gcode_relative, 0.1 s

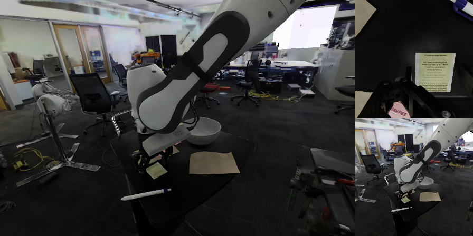R 694 99 5, 0 -1 -100, 43 90 -1, 74. Camera 417 452 401, 41 -81 -42, -90 -44 -5

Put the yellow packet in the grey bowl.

G91 G1 X-0.6 Y-0.5 Z0.0 A0.0 B0.0 C0.0 S70.1
